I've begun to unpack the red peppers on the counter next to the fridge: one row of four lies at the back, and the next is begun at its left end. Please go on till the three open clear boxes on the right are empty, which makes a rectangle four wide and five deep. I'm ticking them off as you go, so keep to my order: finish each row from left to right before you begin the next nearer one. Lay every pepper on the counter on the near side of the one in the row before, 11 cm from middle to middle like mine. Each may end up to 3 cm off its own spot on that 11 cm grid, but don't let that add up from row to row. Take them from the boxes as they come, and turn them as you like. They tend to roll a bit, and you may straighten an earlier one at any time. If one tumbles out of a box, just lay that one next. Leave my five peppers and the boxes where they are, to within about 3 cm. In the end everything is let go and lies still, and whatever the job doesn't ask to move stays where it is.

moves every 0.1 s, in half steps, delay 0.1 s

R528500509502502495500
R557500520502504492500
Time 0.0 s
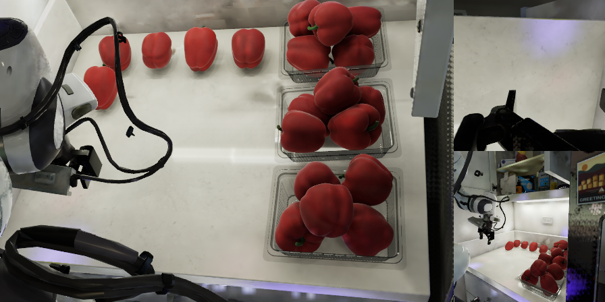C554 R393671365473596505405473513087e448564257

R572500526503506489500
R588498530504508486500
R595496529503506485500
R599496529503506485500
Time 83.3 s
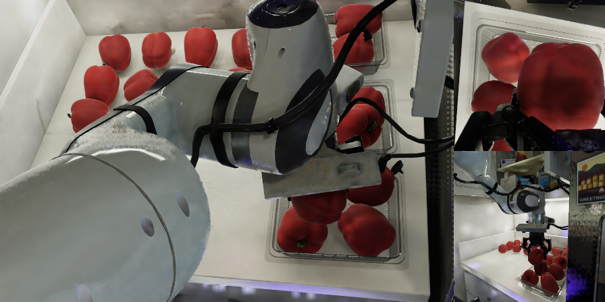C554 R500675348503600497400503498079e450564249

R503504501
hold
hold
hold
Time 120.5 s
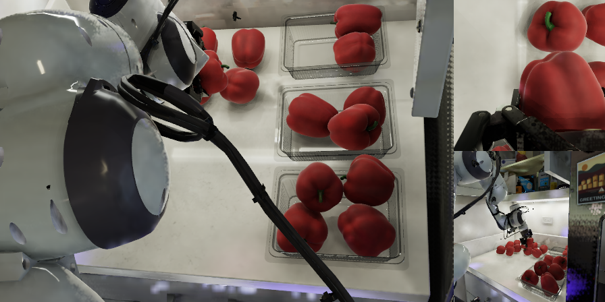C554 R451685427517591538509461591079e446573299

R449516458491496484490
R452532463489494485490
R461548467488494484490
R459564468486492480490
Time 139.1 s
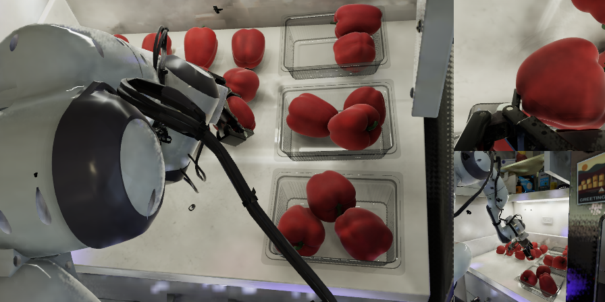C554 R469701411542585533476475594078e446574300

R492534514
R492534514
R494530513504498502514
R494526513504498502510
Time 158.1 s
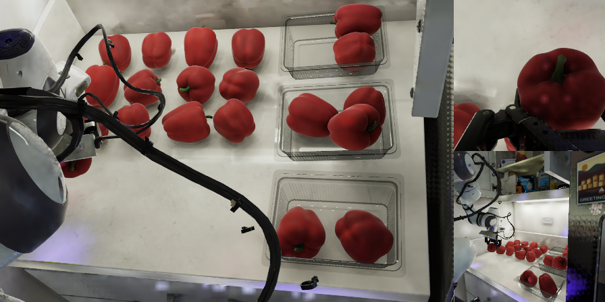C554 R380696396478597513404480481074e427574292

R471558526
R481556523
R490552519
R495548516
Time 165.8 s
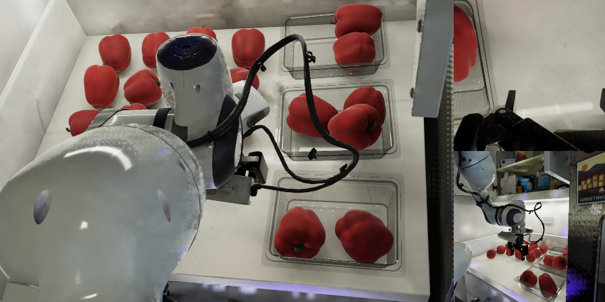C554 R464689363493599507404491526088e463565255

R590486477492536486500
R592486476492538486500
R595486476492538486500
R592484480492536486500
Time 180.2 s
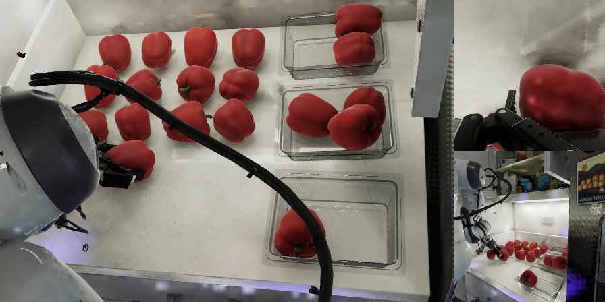C554 R411706396553576537438505578088e431577301

R494504501
R496506500
R495506498
R496506498
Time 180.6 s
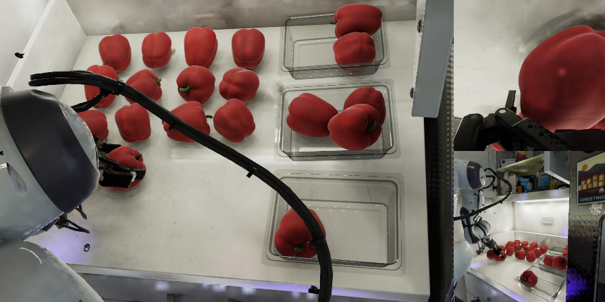C554 R411706396553576538437505577088e431577301

R496504498
hold
hold
R503500498
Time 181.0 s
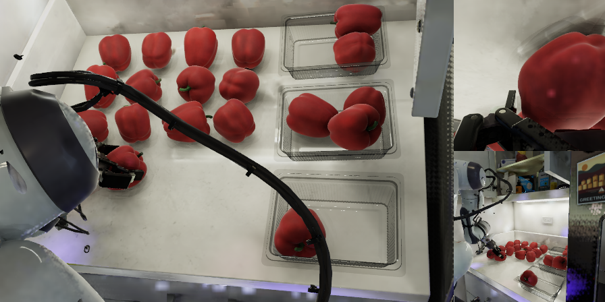C554 R410706396552576539436505577088e431577301

R503500498
R503500498
R502498496
hold
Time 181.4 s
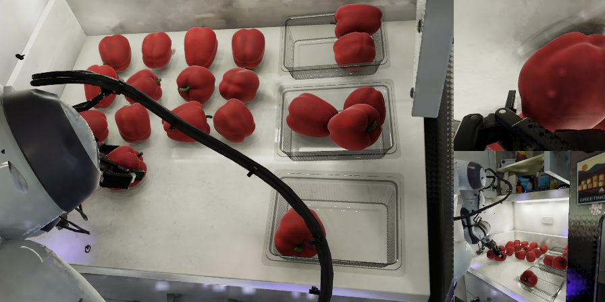C554 R410707396552576538436505577088e431577301

hold
hold
hold
R502496499
R502496499
R502496499
R502496499
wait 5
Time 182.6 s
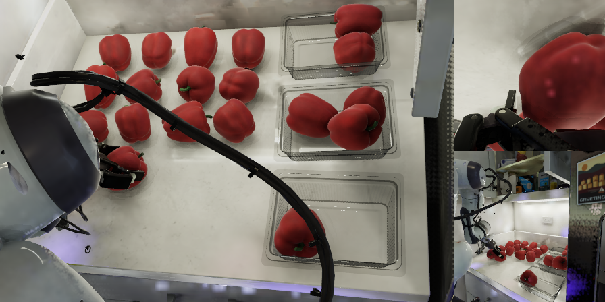C554 R410706396552576539436504577088e432577301

hold
R490484494
R480468489
R472436479
R471410468496498498500
R502414476488484495500
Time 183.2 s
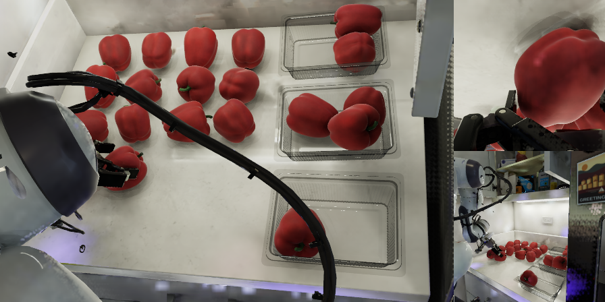C554 R407700396551576540435502576088e433575297

R534426487482468492500
R567452501476458490500
R582474511474454494500
R587488520472452495500
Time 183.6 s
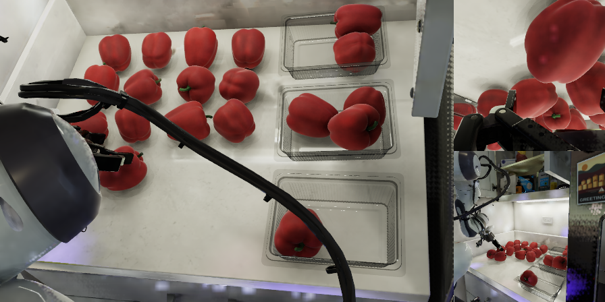C554 R412691396546578543423511563088e438570290

R585492523472450495500
R579492526474448494500
R576492528475448493500
R574492529475448493500
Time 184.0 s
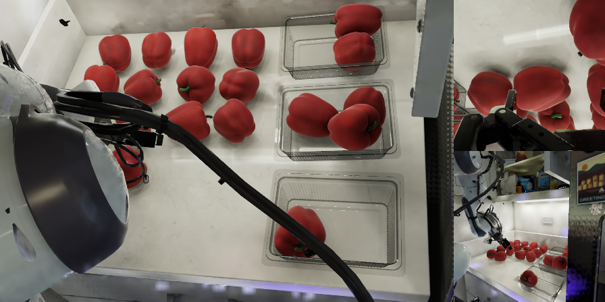C554 R425690400538582543411520540088e443568287

R574492529474448494500
R573492528474448494500
R574492529475448496500
R575492527475448496500
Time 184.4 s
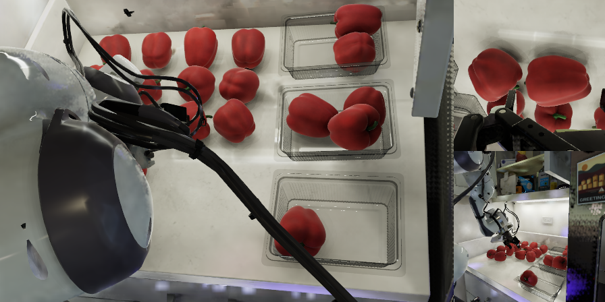C554 R437689405529586541404526513088e447568286

R577494526475448496500
R577494523476448495500
R577496523476448495500
R579496522476448495500
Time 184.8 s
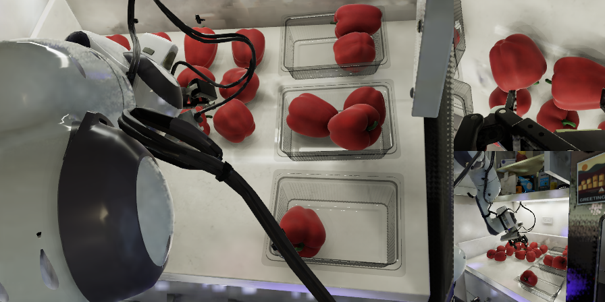C554 R450688407521591537405528485088e451568287

R579498522476448495500
R578498525476448495500
R578502525476448495500
R576506521475448496500
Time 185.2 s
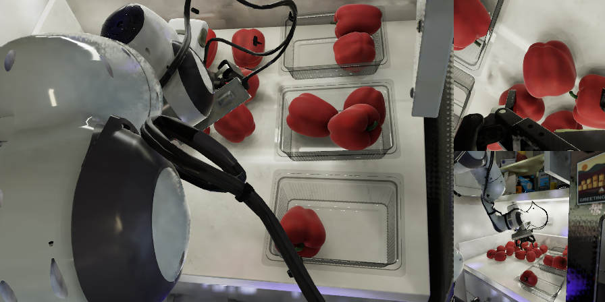C554 R463687408516594532414528459088e453568287

R576510521473448497500
R575514519473446497500
R574514518473446497500
R577516514478460498500
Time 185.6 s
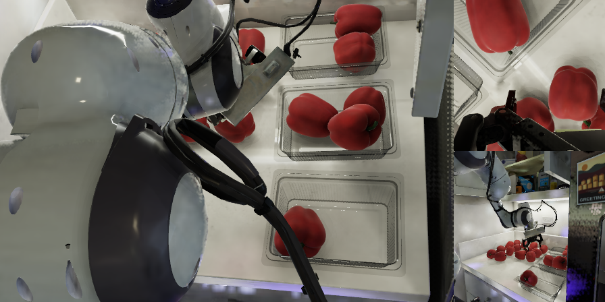C554 R476687407512596524429525435088e456569289

R579518513485476502500
R578518511490486503500
R559516510493492504500
R551516508493494504500
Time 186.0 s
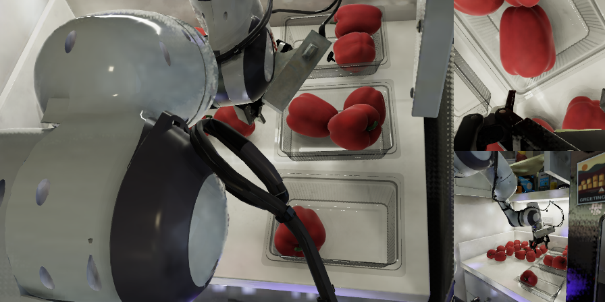C554 R489688406511597520436523427088e459570291

R542514509496496505500
R537512509496498505500
R534512511496498505500
R529512511
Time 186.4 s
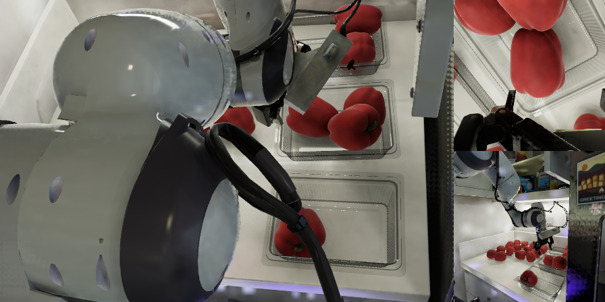C554 R495689404511597520436522426088e461570291

R524512514496498505500
R521512513
R520510514
R520510514
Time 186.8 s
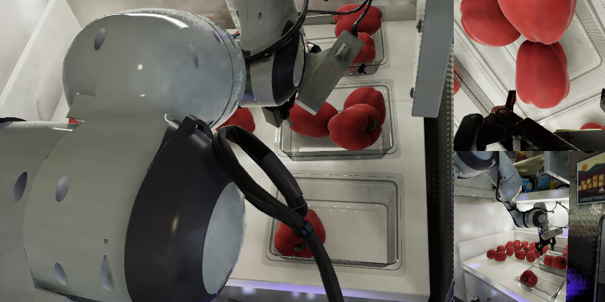C554 R499689404511597519436522426088e462570291

R520510514
R513510515
R507510517
R503510517
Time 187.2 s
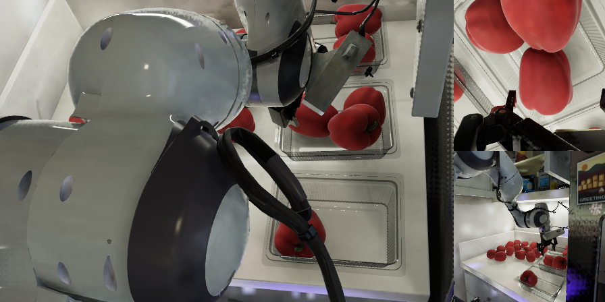C554 R501689403511597519436522426088e462571292

R501510518
R502508515
R501506513
R499504507
